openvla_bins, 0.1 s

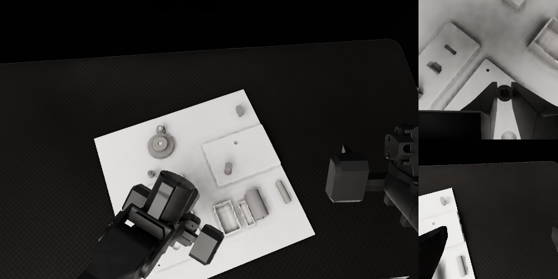R 246 17 528, -3 -44 90, 100 -2 2, 86. L -50 151 714, 24 0 97, 86 46 -22, 9. Camera 779, 0 -42 -91

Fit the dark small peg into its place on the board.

128 128 128 128 128 128 255 128 129 133 128 128 128 8
